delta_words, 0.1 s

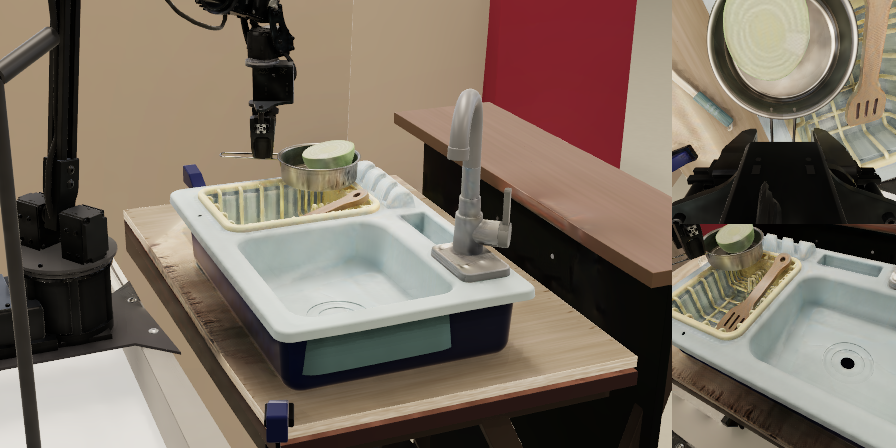R -83 423 1310, 0 100 -3, 1 -3 -100, 41. Camera 560, 0 37 93, 100 -1 0

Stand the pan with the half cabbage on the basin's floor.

R left 1 down 14 tipaway 0 open 2
